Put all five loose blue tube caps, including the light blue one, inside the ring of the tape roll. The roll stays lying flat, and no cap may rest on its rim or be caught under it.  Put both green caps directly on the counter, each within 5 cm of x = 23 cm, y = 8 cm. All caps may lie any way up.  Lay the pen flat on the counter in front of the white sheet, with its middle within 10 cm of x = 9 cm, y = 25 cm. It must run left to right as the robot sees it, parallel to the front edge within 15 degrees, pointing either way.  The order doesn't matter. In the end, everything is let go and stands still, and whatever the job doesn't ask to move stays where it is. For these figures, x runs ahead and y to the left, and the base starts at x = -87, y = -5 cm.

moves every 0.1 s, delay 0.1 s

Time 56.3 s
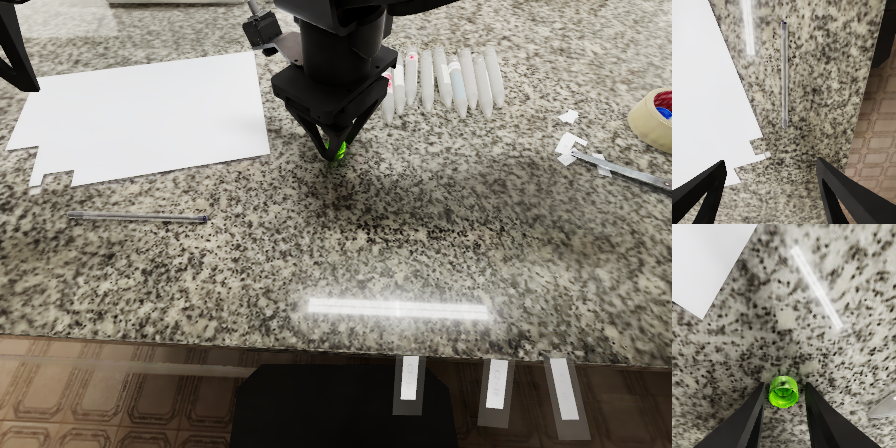C560 R495566315501600499562500578031e565488310 L436539296500600501496501400069e373482253

R498503496
R498495498
R499488498
R498478500
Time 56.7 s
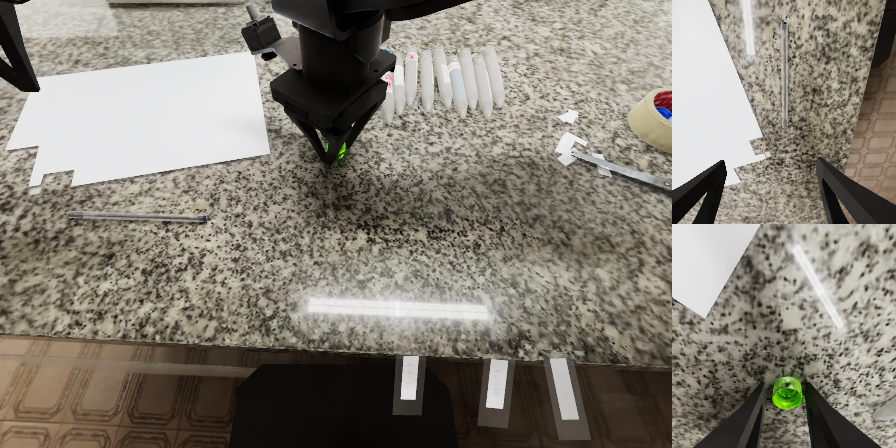C560 R495566314501600498562501579031e565487310 L436539296500600501496501400069e373482253

R499472502
R502469519502498501500
R506471535501496501500
R509479551503500501500
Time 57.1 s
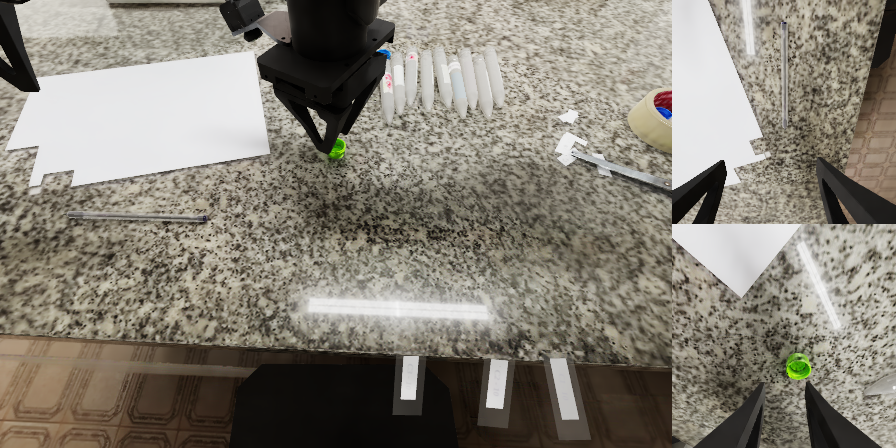C560 R494557314503600496552502585031e566484308 L436539296500600501496501400069e373482253

R512486556503502502500
R513493552502501501500
R512495539502503501500e500488494
R513499538501503501500e497489495
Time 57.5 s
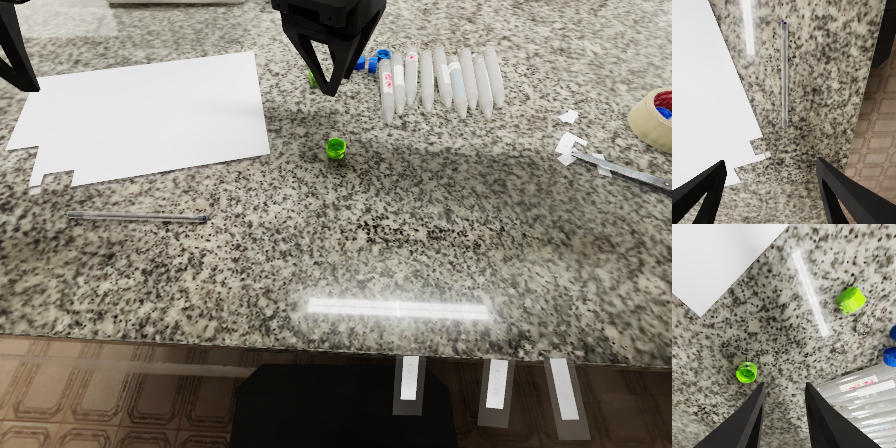C560 R495555329500600498548502588031e567483308 L436539296500600501496501400069e373482253

R516495542502499498500
R512493550503500500500
R510496538502502500500
R508503531501502500500e490497500
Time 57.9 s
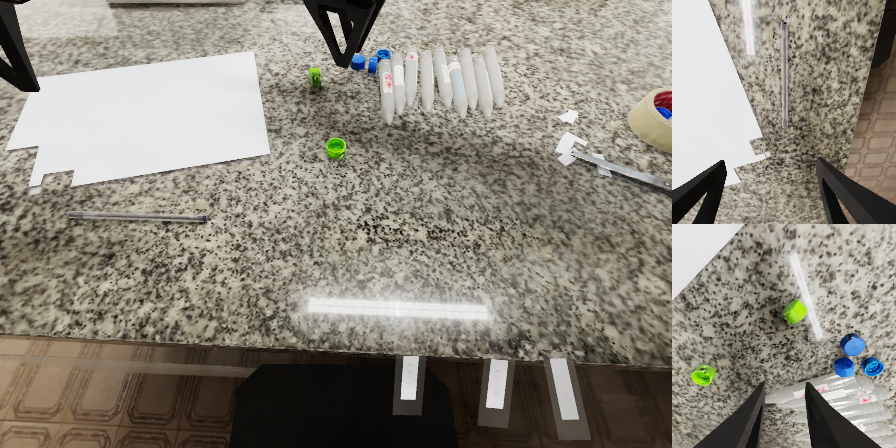C560 R499553342500600499543501590031e566482307 L436539296500600501496501400069e373482253

R506505527501499500500e487495500
R508501528
R507495527502502500500
R506498522
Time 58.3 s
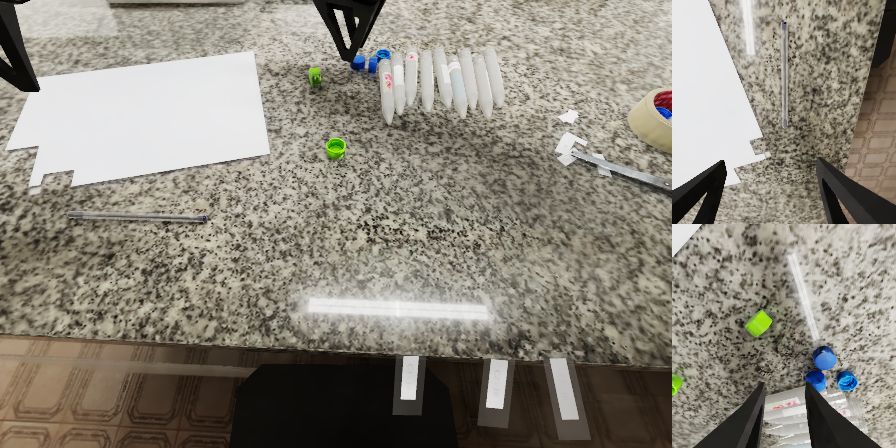C560 R501555349500600498539501592031e563483308 L436539296500600501496501400069e373482253

R504500515
R505503512501501500500
R505503513e494498500
R506504514501501499500e493499500
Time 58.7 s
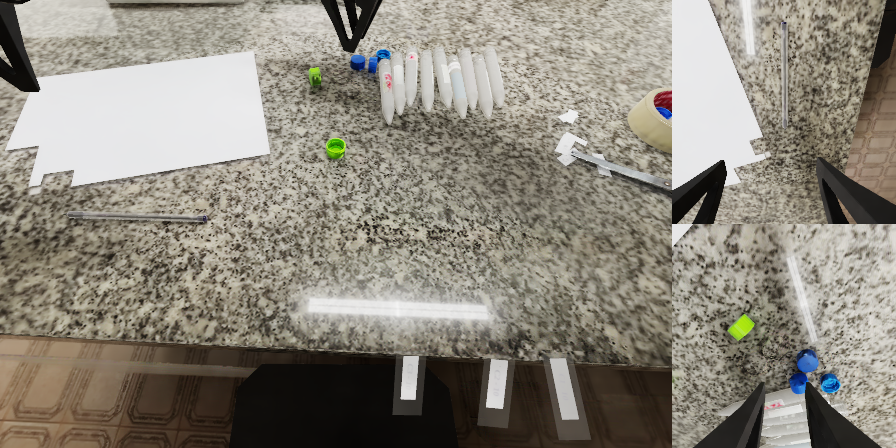C560 R501557352500600499538501593031e562484309 L436539296500600501496501400069e373482253

R506501513
R503499514
R504500512
R504501509
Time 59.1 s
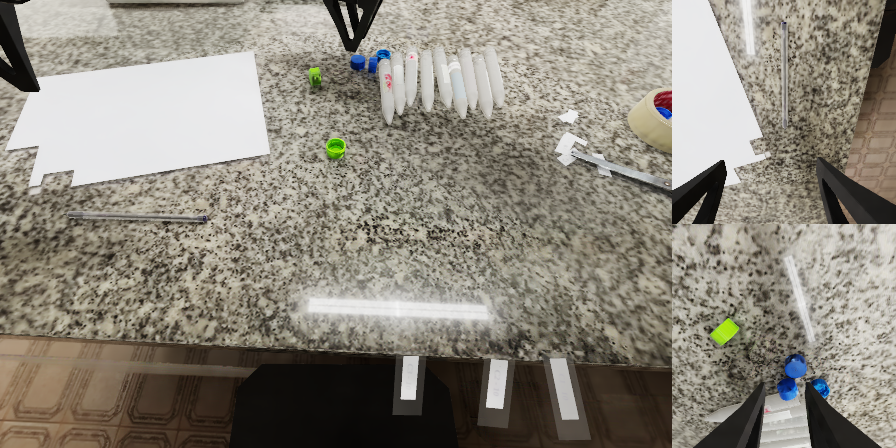C560 R501558355500600499538501593031e560484309 L436539296500600501496501400069e373482253

R504500507
R504499506
R504500506
R503500506
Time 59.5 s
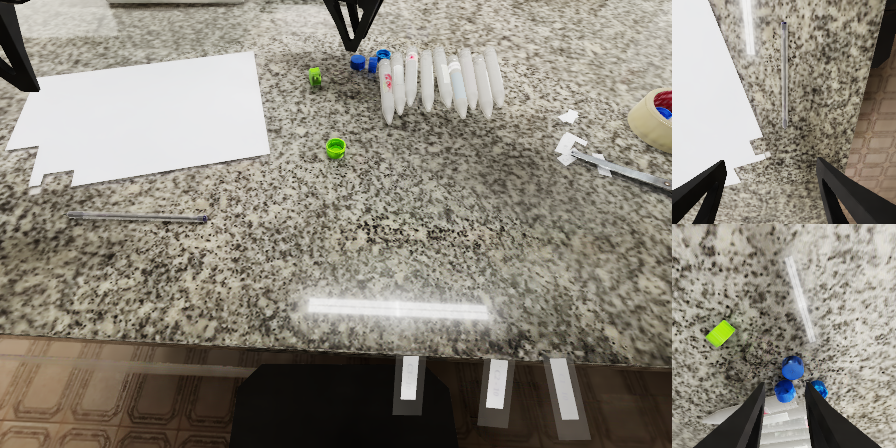C560 R502558355500600499538501592031e560484309 L436539296500600501496501400069e373482253

R503499504
R501500502
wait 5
R502504500
R503509499
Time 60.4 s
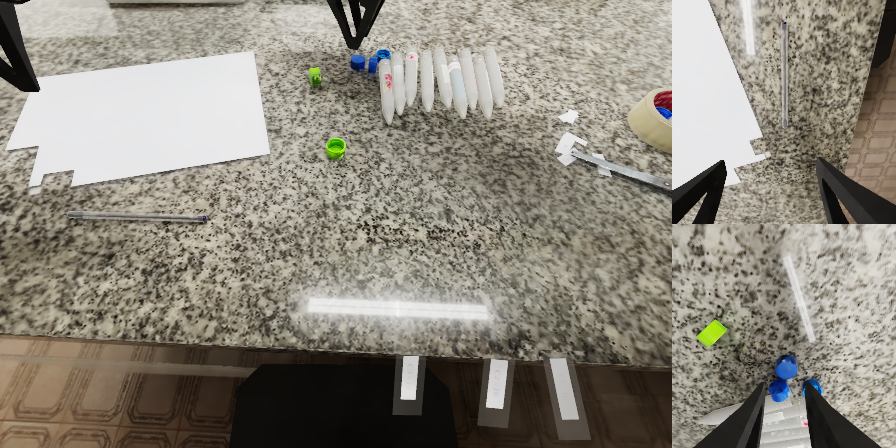C560 R502558356501600500539500592031e560485310 L436539296500600501496501400069e373482253

R503513498
R503514497
R503512497
R503510496
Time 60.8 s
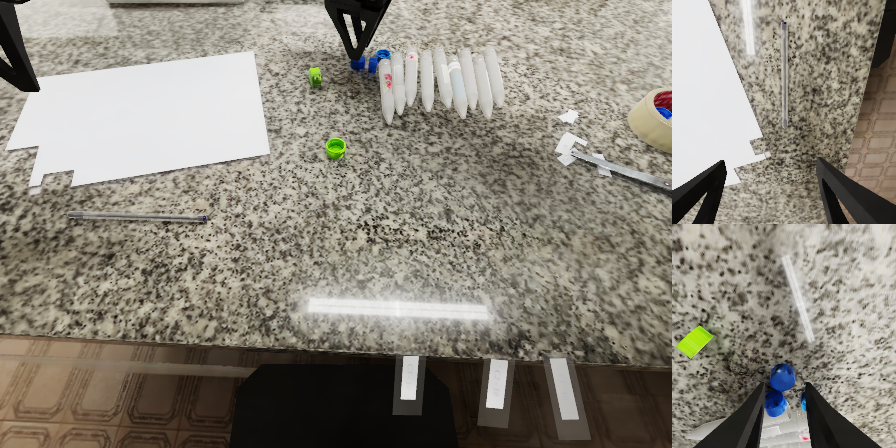C560 R503563357501600500540500592031e559487310 L436539296500600501496501400069e373482253

R502507496
R502506496
R502506496
R502506496
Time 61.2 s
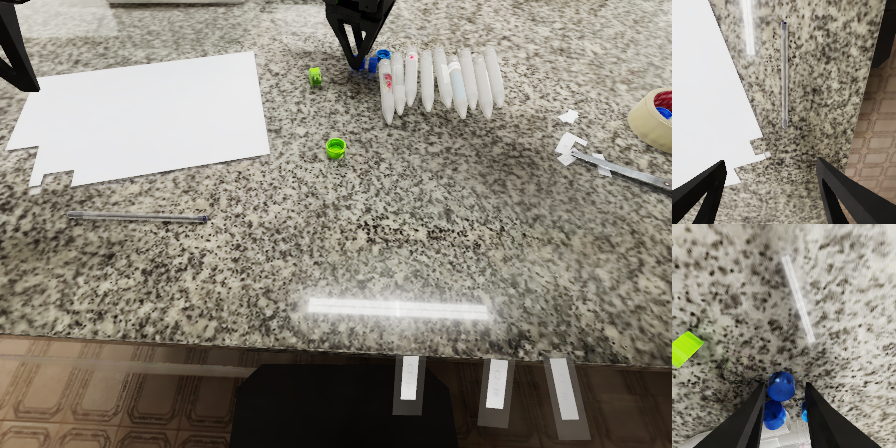C560 R503565357501600500540499592031e559488311 L436539296500600501496501400069e373482253

R502507496
R501506496
R501505495
R501504495e506505502
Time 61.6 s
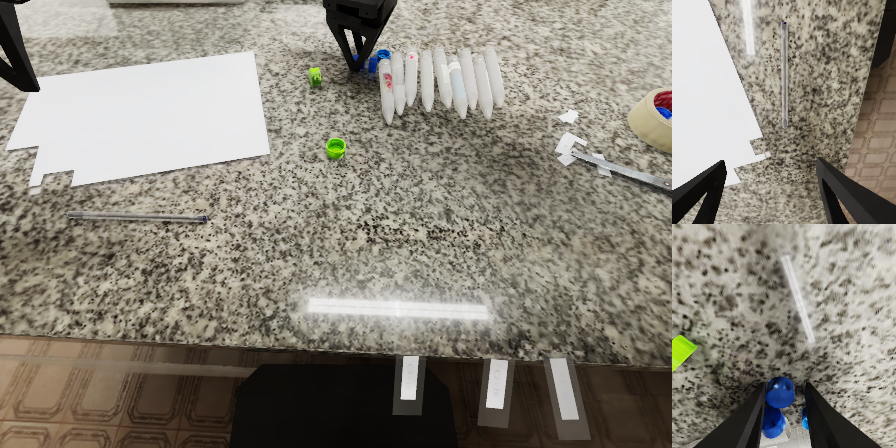C560 R503566357501600500540499592031e559489311 L436539296500600501496501400069e373482253

R501504495499498500469e506505502
R500505495498499501468
R502504497499500501481
R502504497499500501481
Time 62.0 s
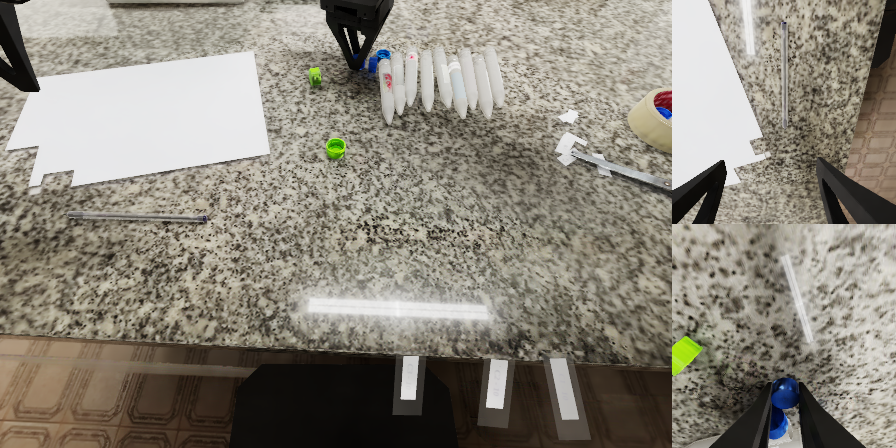C560 R503566357501600501538499592020e560489311 L436539296500600501496501400069e373482253

R502504496499500500481
R502497496
R502489496
R502479497
